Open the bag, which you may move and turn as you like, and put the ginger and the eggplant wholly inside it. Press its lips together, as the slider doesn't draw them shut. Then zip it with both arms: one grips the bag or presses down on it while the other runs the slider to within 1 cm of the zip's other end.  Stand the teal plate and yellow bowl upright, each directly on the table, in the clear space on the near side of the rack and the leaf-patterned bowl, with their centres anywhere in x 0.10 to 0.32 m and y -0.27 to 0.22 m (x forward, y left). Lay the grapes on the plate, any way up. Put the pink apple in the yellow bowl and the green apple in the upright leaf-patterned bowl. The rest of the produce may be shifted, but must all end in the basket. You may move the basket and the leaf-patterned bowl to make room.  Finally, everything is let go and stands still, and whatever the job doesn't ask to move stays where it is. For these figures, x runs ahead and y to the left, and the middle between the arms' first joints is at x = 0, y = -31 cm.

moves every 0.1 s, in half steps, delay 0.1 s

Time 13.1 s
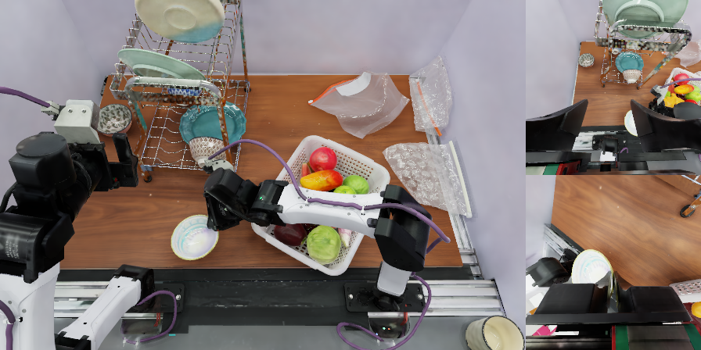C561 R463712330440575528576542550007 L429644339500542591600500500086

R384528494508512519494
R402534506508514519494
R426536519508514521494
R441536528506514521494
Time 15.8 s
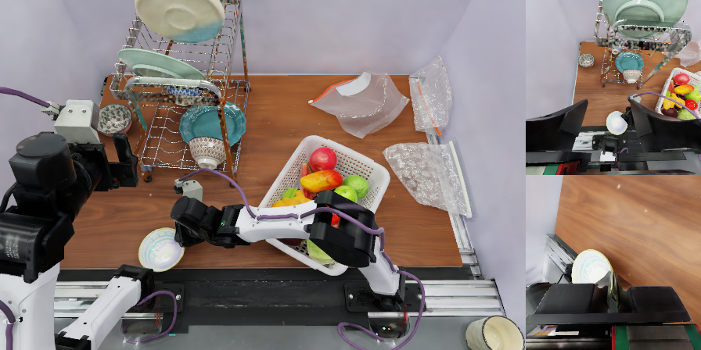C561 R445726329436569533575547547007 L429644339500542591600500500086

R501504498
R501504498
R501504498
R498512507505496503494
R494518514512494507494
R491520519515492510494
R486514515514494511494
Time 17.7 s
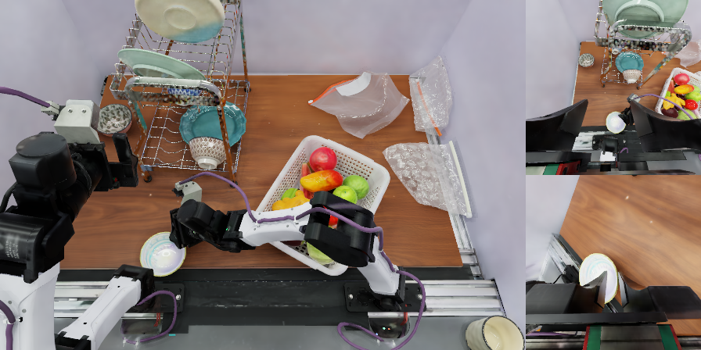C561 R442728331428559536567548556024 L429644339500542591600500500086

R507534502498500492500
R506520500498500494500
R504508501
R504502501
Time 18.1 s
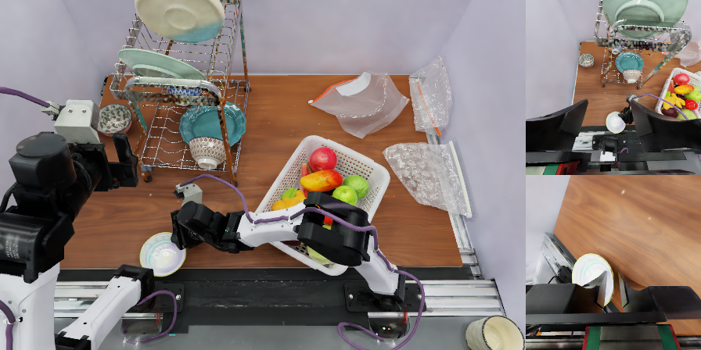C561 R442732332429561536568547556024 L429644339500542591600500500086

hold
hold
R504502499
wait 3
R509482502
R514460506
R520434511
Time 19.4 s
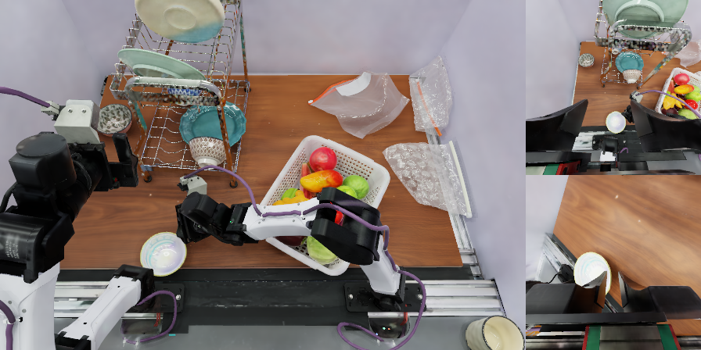C561 R448722334431563536570546555024 L429644339500542591600500500086

R584402494504498513500
R602428487501498512500
R604436486502498514500
R603432489503498518500
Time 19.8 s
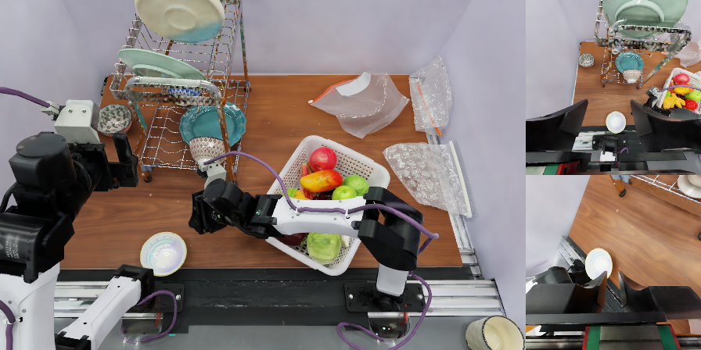C561 R462710334428559536568550554024 L429644339500542591600500500086

R599424490506498521500
R600418500507498523500
R603418510505500526500
R601434525499514525500
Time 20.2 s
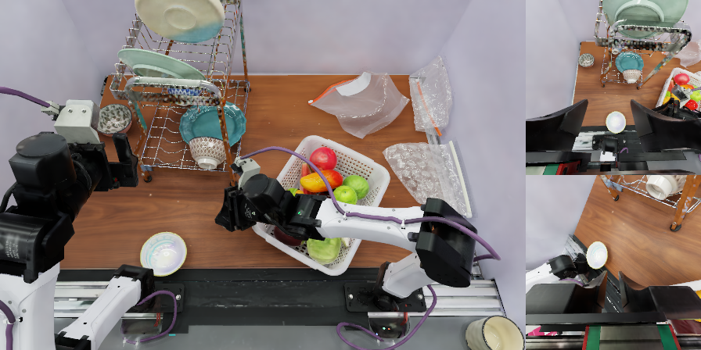C561 R479699334423551538564555554024 L429644339500542591600500500086

R597454534492526523500
R588474543483538522500
R585488554477546521500
R586496566475552522500
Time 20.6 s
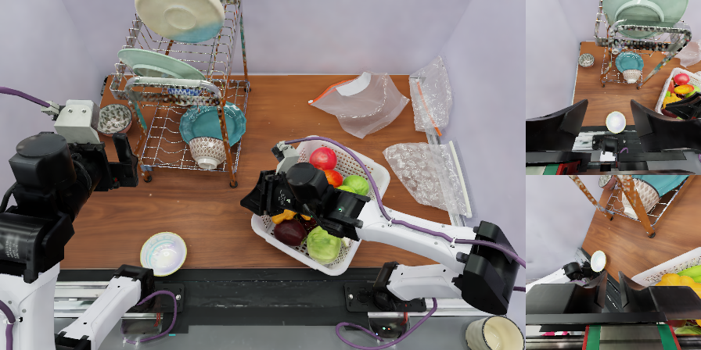C561 R493692341424544549564563544024 L429644339500542591600500500086

R585496571474554524500
R576496576474556524500
R569498580474558526500
R545506583478554525500
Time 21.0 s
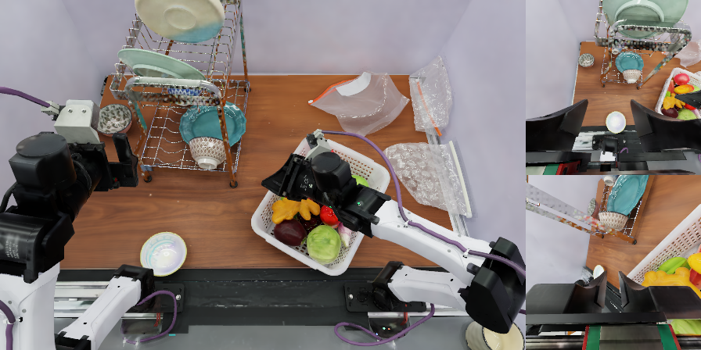C561 R507690354436542564565574515024 L429644339500542591600500500086

R525512586482548524500
R502522593486542525500
R488516601493540525500
R467502608500538529500
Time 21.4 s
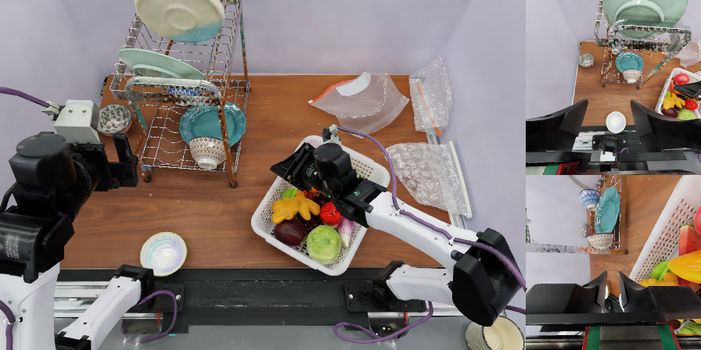C561 R510698366448548571562578492024 L429644339500542591600500500086

R448488613508538533500
R435478621513538536500
R433478622513538536500
R433488611513534532500
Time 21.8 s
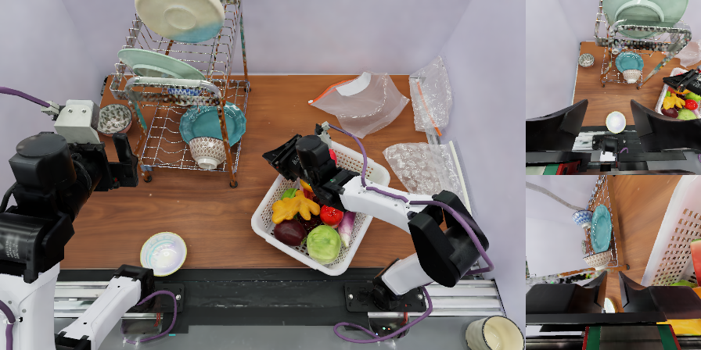C561 R504705379456548576554582480024 L429644339500542591600500500086

R431498597513530530500
R430518575514522525500
R431534558512516521500
R440536543513512517500
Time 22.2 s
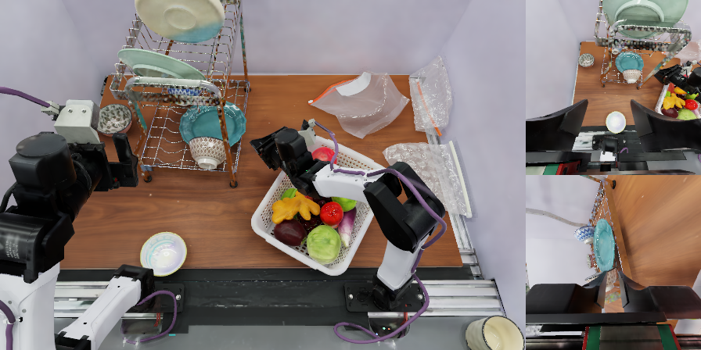C561 R496713393462544581546585475024 L429644339500542591600500500086

R444530535513508515500
R448514530515506514500
R452504529515506514500
R462488521514504513500
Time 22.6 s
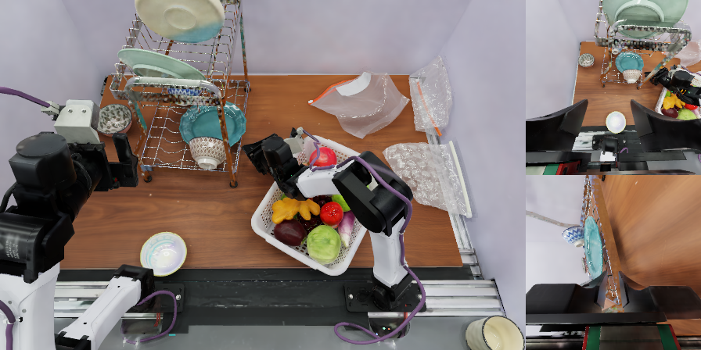C561 R490724397463544582544586474024 L429644339500542591600500500086

R475484514512504511500
R485482506509504508500
R487482504506504507500
R488484503506504507500
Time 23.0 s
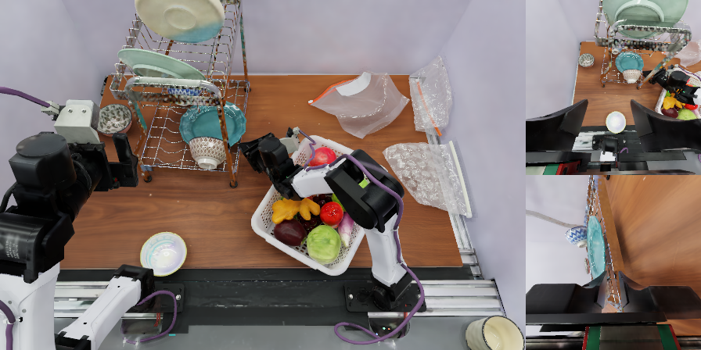C561 R487724399463540584541588476024 L429644339500542591600500500086

R488484503506504507500
R488484503506502507500
R490488503506502505500
R495490504
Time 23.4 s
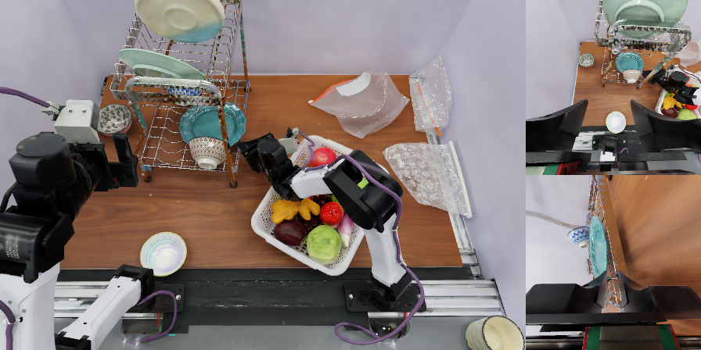C561 R486723399463538585540589477024 L429644339500542591600500500086

R497492503
R498496501
R498498499
hold
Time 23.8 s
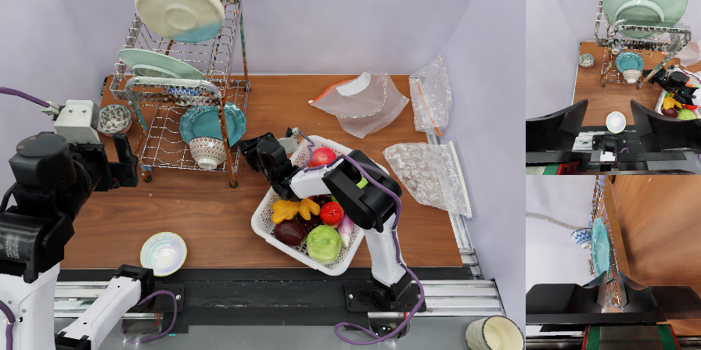C561 R486722399464536586538590478024 L429644339500542591600500500086

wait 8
R499500504
R499500511
R499500519
R499498525498498499500
R500502527
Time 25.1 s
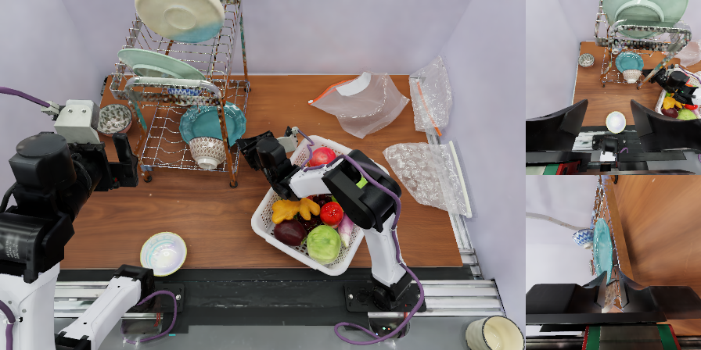C561 R485721400463535586537590479024 L429644339500542591600500500086

R505510524494500495500
R509520524496500493500
R512528526496502493500
R515528523496502493500
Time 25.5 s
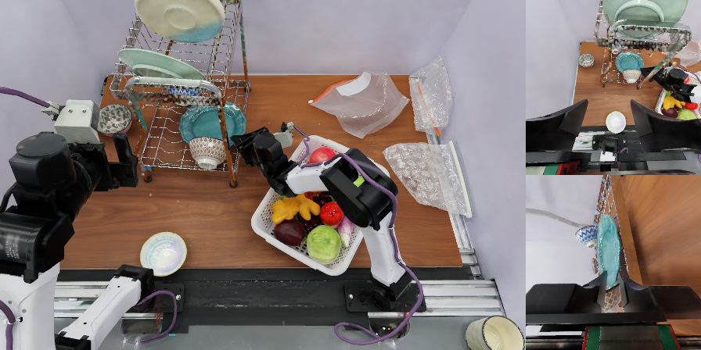C561 R482720402460534585536591480024 L429644339500542591600500500086

R516524525496502493500
R514514525496502495500
R511504530498502494500
R512506528498504494500
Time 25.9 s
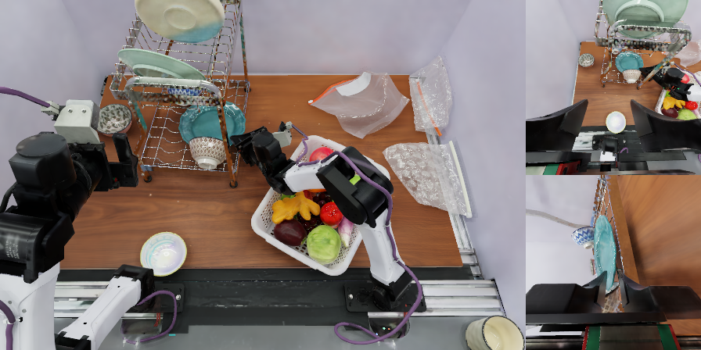C561 R481722404460535585537591480024 L429644339500542591600500500086

R516514520496504493500
R518518518496504493500
R519520515496502495490
R520520517498502494490
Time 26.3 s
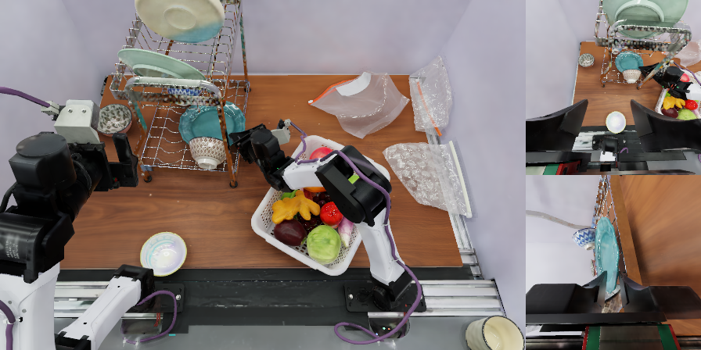C561 R480722406460535585537591480023 L429644339500542591600500500086

R521518515498504494479
R519510515499504496485
R519504515499504496492
R522518510495502491494
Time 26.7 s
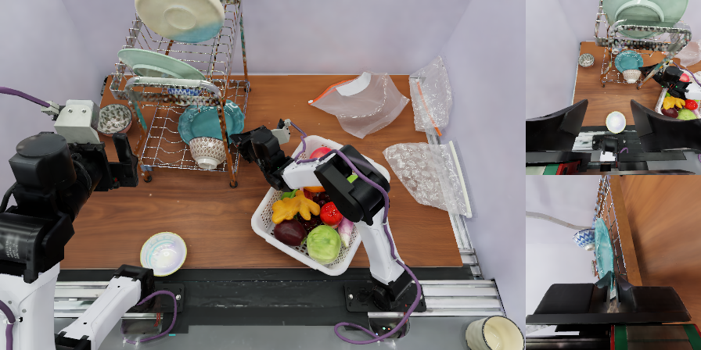C561 R480722407460534585535591480007 L429644339500542591600500500086

R521518508495502491494
R521520508495502491494
R521520506497504490494
R520520505497504490494
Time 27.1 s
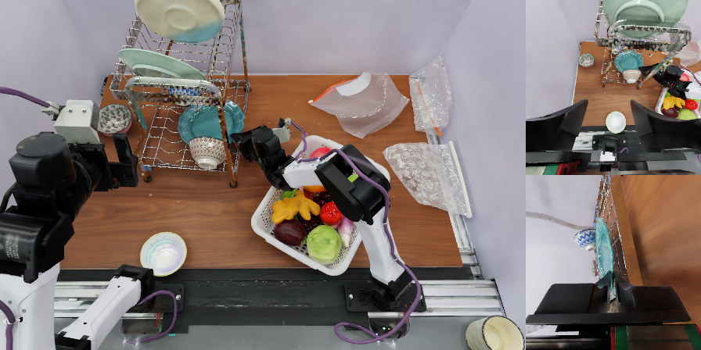C561 R480722407459534584535591480007 L429644339500542591600500500086

R518520503497504490494
R518520503497504490494
R515520502497504490494
R515520500497504490494
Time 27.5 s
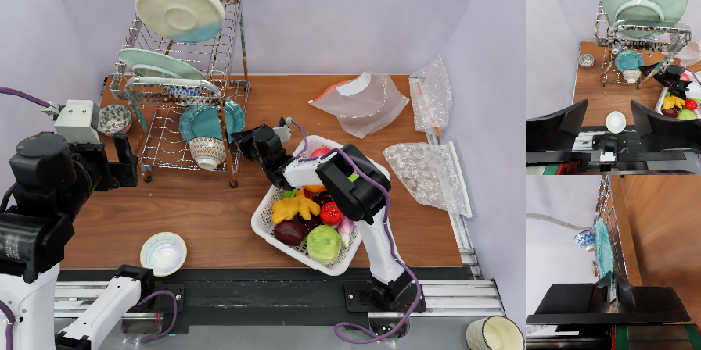C561 R481722408459534585535591480007 L429644339500542591600500500086

R512520499495504491494
R512520499495504491494
R512518499496504493494
R512516499498504492494
R510516499498504492494
R510516499496502493494
R510516497496502495494
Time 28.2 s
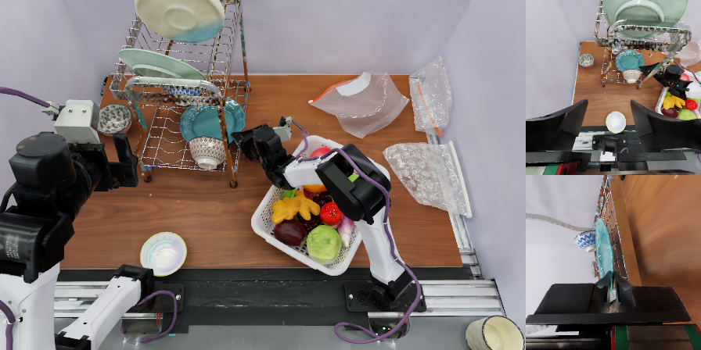C561 R481721408460534585536591480007 L429644339500542591600500500086

R507516496496502495494
R507516496496500495494
R507516496496500495494
R505514494
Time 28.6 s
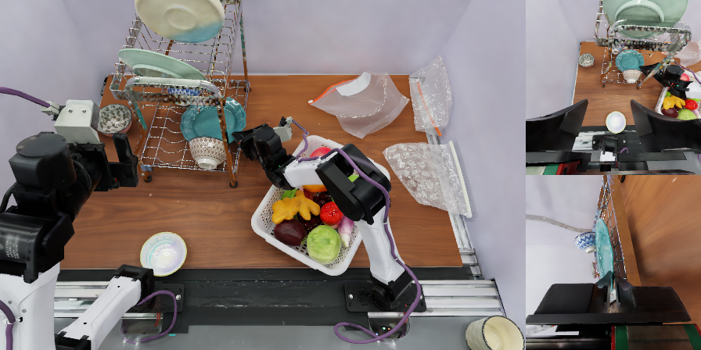C561 R481722408461534586536591480007 L429644339500542591600500500086

R505514494
R505514494
R503514495
R503514495
R503514495
R503514495
R503514495
R501512496
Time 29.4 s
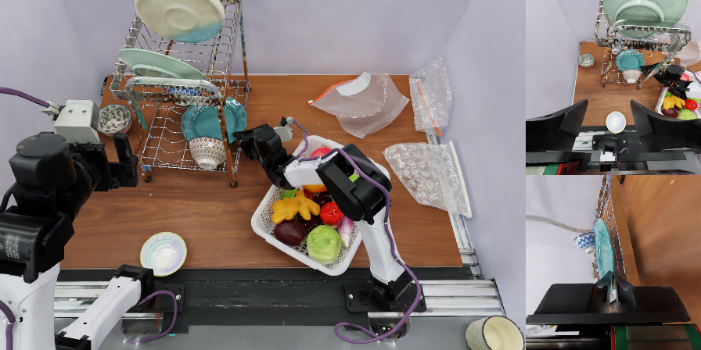C561 R482722408462535586537591480007 L429644339500542591600500500086

R501512496
R499510496
R499510496
R499508496
R499508496
R499508496
R499508496
R497506497
R497506497
R497506497
R497506497
R497506497
R497506497
R497506497
R501490498502500508494
R504476499504502515494
R508460500509504522494
R507440502511506530493
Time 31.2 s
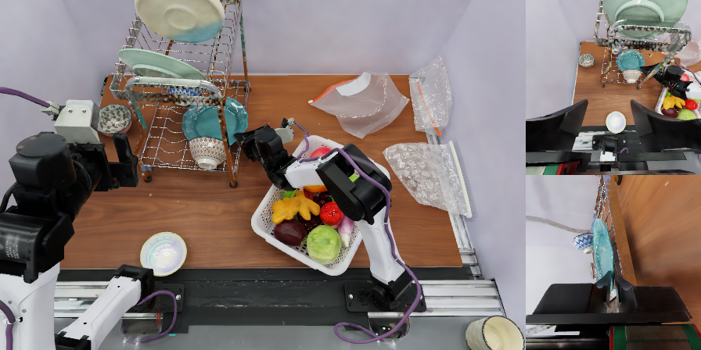C561 R483723408462535586537591480008 L429644339500542591600500500086

R510420507512506534493
R510400512515506537493
R514370519516506535493
R517342524518504532493
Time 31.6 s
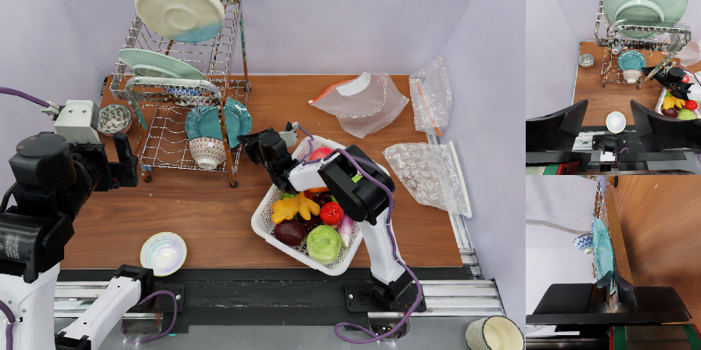C561 R486723406462535586534591478008 L429644339500542591600500500086

R510344526518504532493
R499352525521502536493
R502336522524502539494
R491340519526500540494
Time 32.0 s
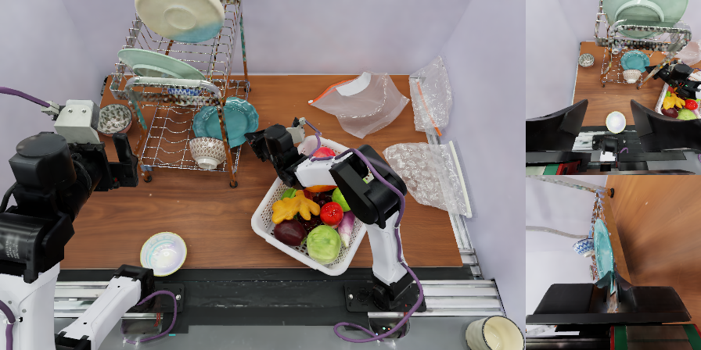C561 R491721407465540585537589474007 L429644339500542591600500500086

R490342517527500542494
R481346520527500544494
R473350521530500545494
R471352521530500545494
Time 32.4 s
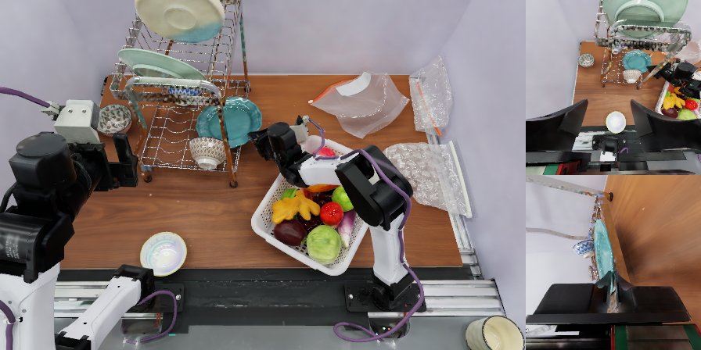C561 R493719406466541585539588472007 L429644339500542591600500500086

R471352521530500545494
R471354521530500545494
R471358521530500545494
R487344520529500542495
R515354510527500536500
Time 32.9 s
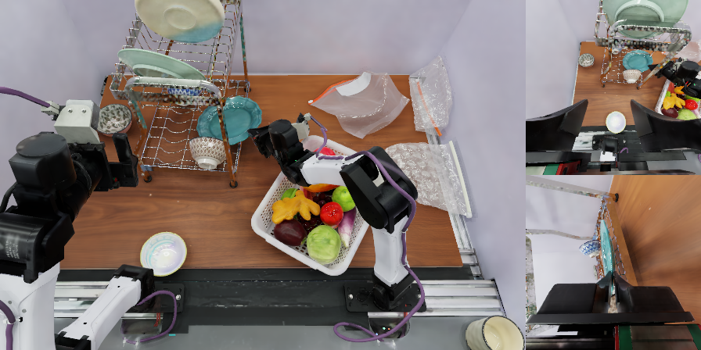C561 R493714406465540585535590473004 L429644339500542591600500500086

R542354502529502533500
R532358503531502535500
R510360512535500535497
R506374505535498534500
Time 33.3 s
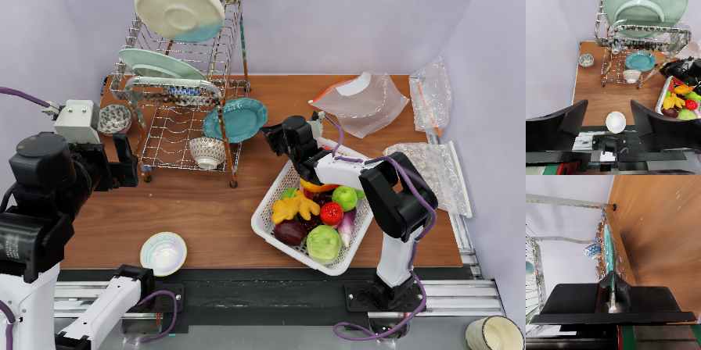C561 R503707405467540586532590471001 L429644339500542591600500500086

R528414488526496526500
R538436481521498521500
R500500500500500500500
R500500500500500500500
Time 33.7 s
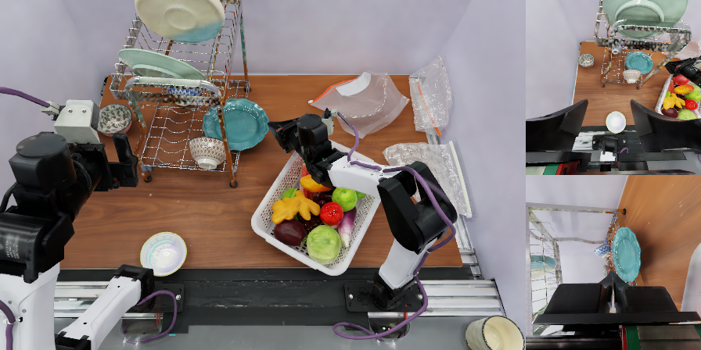C561 R509700402466535587528593474000 L429644339500542591600500500086

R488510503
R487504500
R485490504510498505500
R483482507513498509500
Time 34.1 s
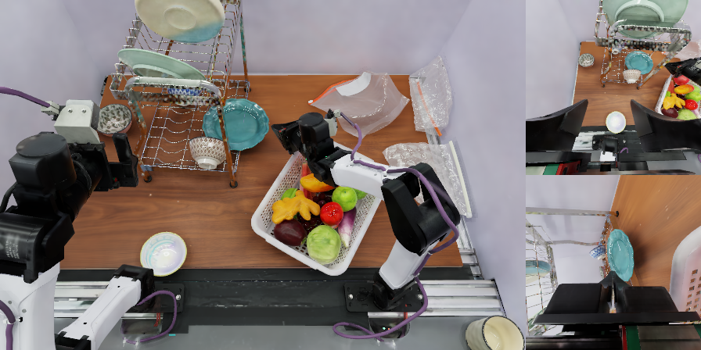C561 R510703402468541585531590468000 L429644339500542591600500500086

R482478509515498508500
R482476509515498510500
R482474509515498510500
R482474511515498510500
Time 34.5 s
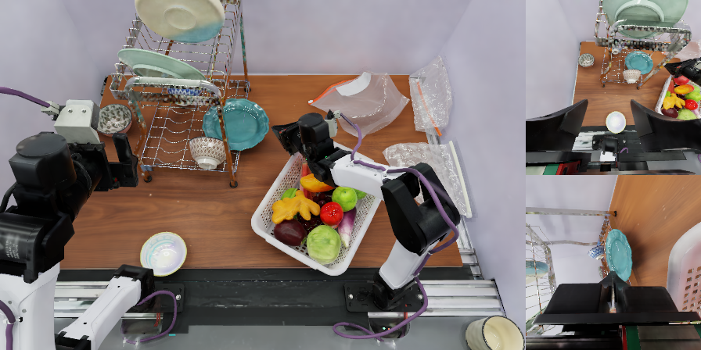C561 R511704401468542585531589467000 L429644339500542591600500500086

R482472511515498510500
R485476513513498509500
R490480509510500507500
R494484508508500506500
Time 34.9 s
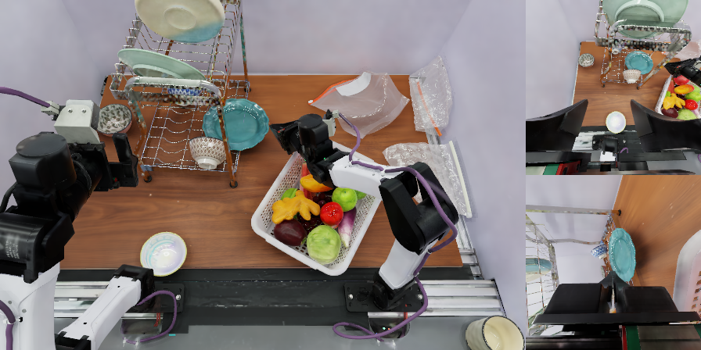C561 R509702402467538586529591471000 L429644339500542591600500500086

R495486506506500505500
R499492502
hold
hold
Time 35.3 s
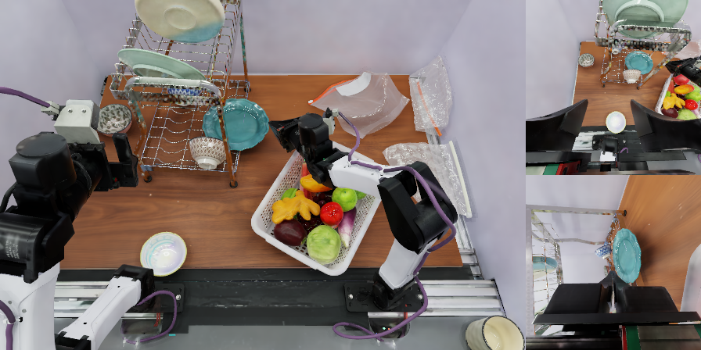C561 R508700403466534587527593474000 L429644339500542591600500500086

hold
hold
R485512486493510490514
R471522473488518481510
R460530462484528473521
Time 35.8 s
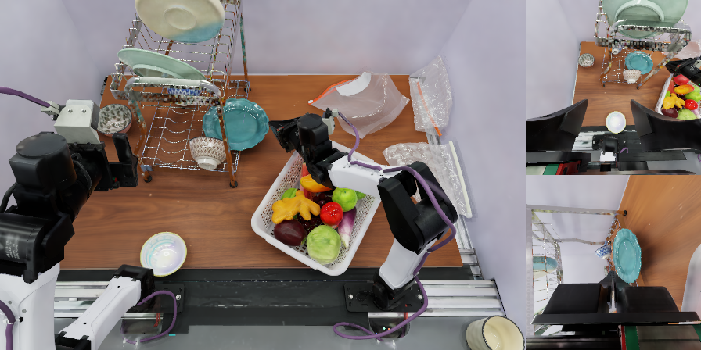C561 R507701402467535587528592473006 L429644339500542591600500500086

R462528463483534470510
R476526474484542467518
R489532476483546463511
R499542482484544465514
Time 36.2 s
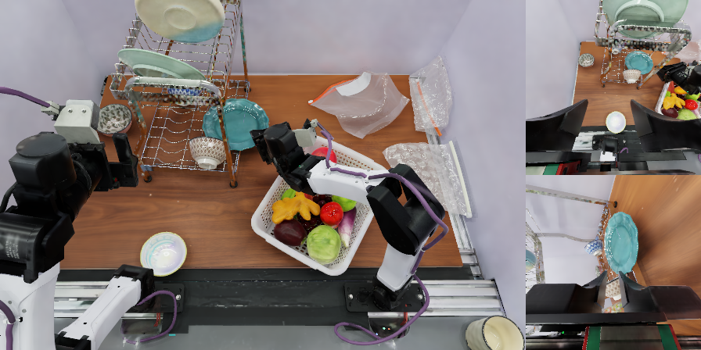C561 R496704394479544587536586465027 L429644339500542591600500500086

R506550484484540465508
R519554494488532472505
R526550503492524479500
R528540509496518487500
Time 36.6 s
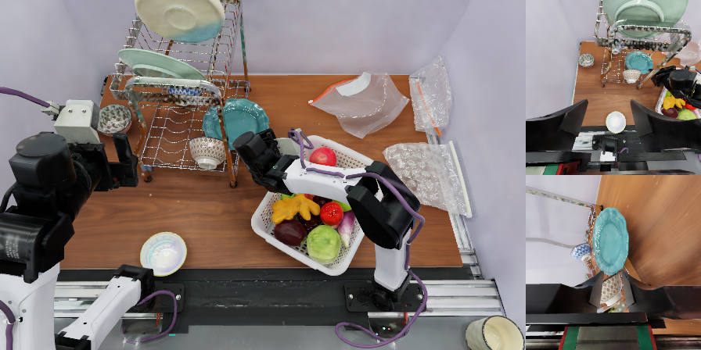C561 R491712391496552585541579454038 L429644339500542591600500500086

R522518510500514492500
R517512510502510493500
R514508511503508495500
R512510513503508495500
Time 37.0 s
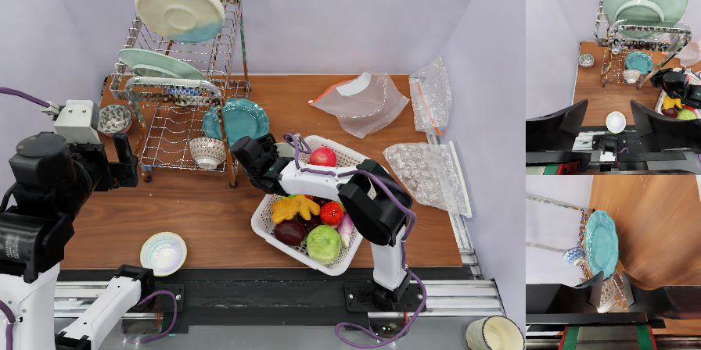C561 R493716392500553585542577452038 L429644339500542591600500500086

R512514513503508495500
R512516513503508495500
R512514513503508495500
R514508513503508497500
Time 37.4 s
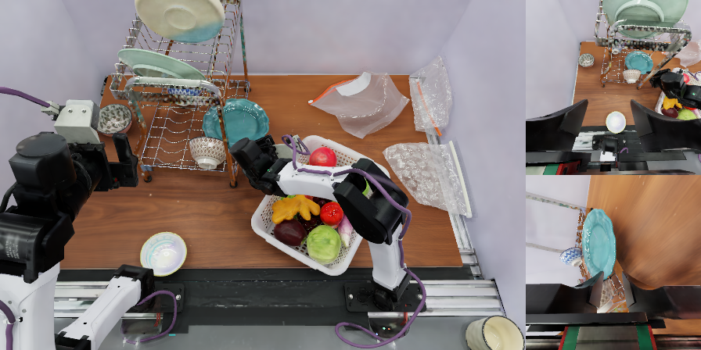C561 R492719392500553585542577451038 L429644339500542591600500500086

R515502510503508497500
R517498510503508497500
R517498510503508495500
R519500507503508495500
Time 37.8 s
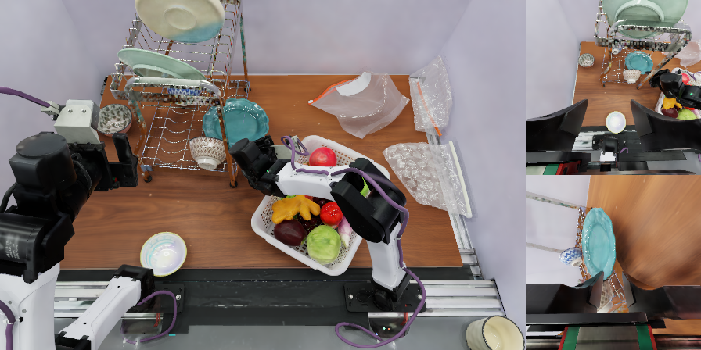C561 R491720393500553585541577452038 L429644339500542591600500500086

R519500507500508494500
R519502507501506496500
R514502504501504496500
R509502502
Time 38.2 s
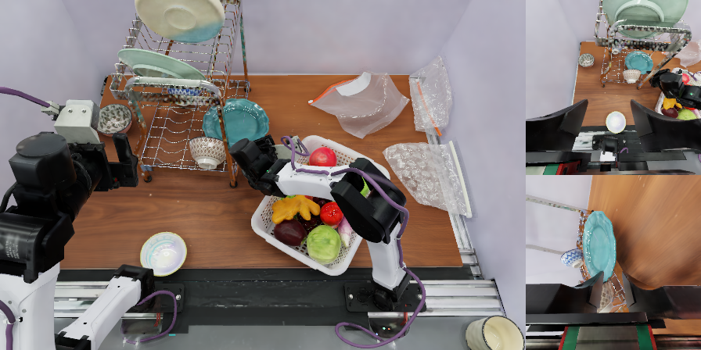C561 R492719393502552586541578452038 L429644339500542591600500500086

R506504498
R504504499
R503504497
R503504497
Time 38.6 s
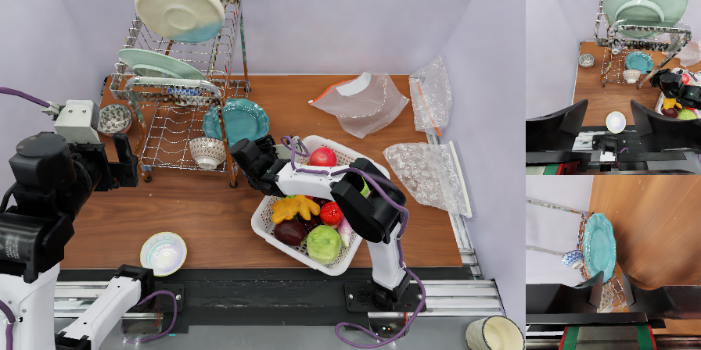C561 R493719393503551586541577452038 L429644339500542591600500500086

R502504499
hold
R503510512
R503518524
R504524536
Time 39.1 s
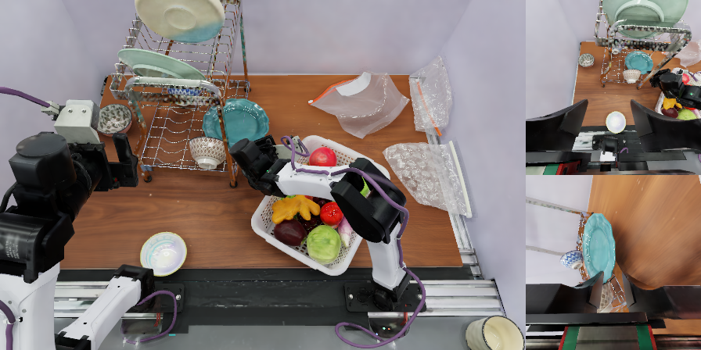C561 R493720393504552585542577452038 L429644339500542591600500500086

R500522542
R489506534502496506500
R478494531502494508500
R479496527502494506500
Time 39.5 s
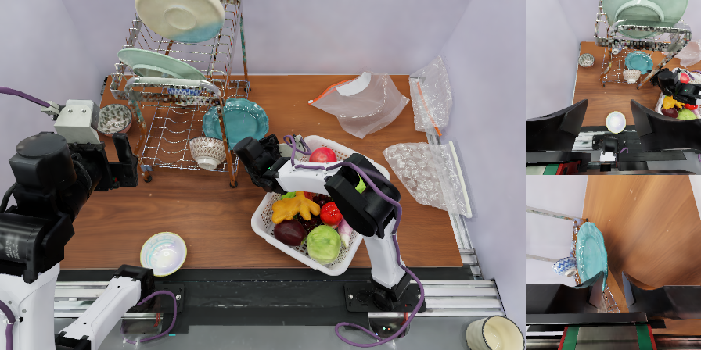C561 R497725398508553585543575450038 L429644339500542591600500500086

R477498528502494506500
R481500526500494506500
R481502526500494506500
R481502522500494506500
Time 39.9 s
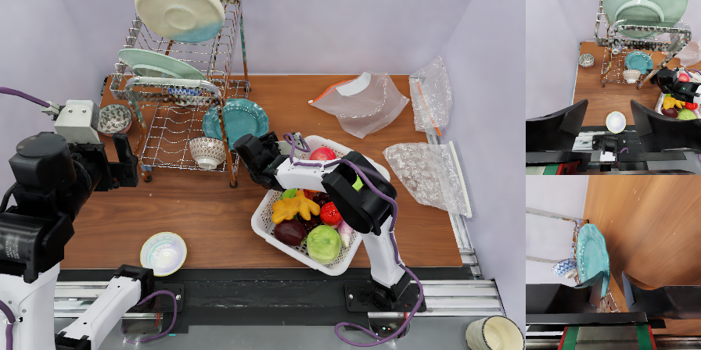C561 R496726401508552585543575450038 L429644339500542591600500500086

R483502520500492506500
R484500515500492506500
R482500511499492504500
R482498509499494504500
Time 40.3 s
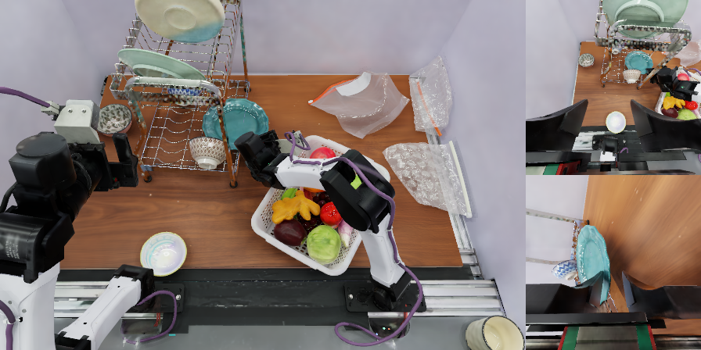C561 R496727403507552585542576450038 L429644339500542591600500500086

R481496508499494504500
R481496508499494504500
R483496507499494504500
R485494506499494504500
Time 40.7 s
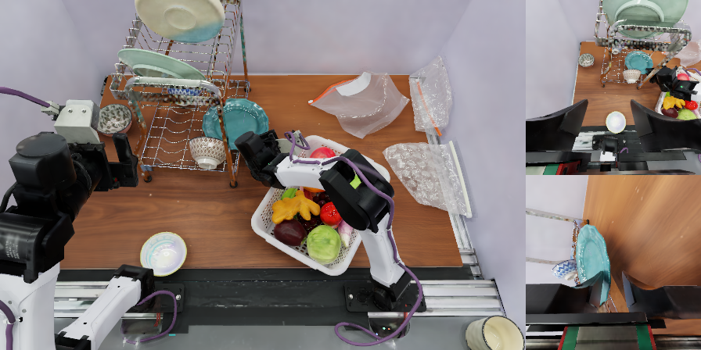C561 R495727403506552585542576450038 L429644339500542591600500500086

R489492505
R492492502
R495492504
R497492503
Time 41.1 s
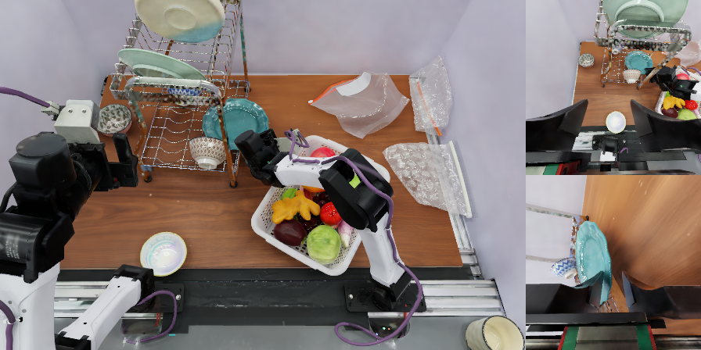C561 R494727403504553584543576450038 L429644339500542591600500500086

R499492502
R499494502
R501496502
R501496502
hold
R501496502
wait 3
R501496502
hold
R500498500502502499462
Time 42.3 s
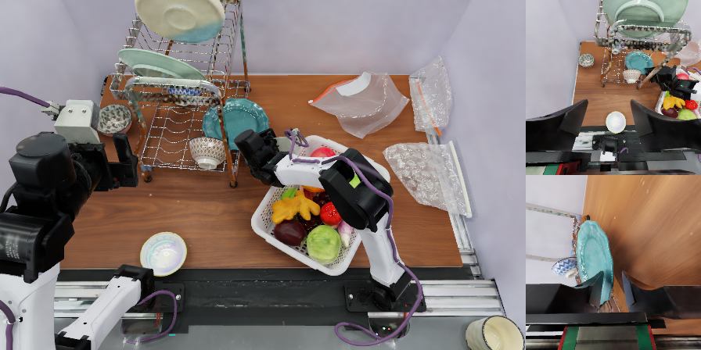C561 R494727404503553585542576451038 L429644339500542591600500500086

R502498499502502499462
R502500499500502500476
R510528483491498490489
R511532480490496488489
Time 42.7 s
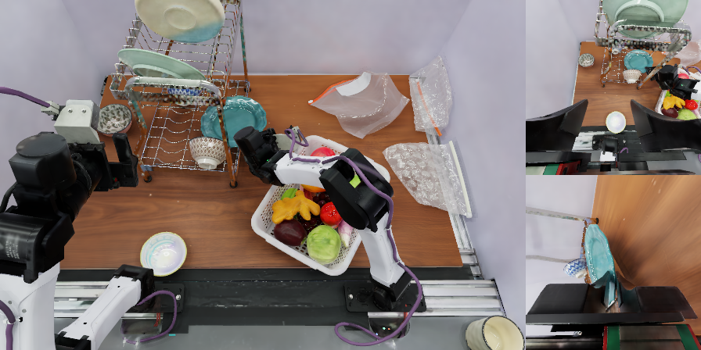C561 R493722406502549587537581454012 L429644339500542591600500500086

R511530482490496488489
R514530483490498488490
R514530483490498488490
R512528484490498488490
R513526486491498490490
R513526486491498490490
R513526486491498490490
R511524486491498490490
R511524488493498490490
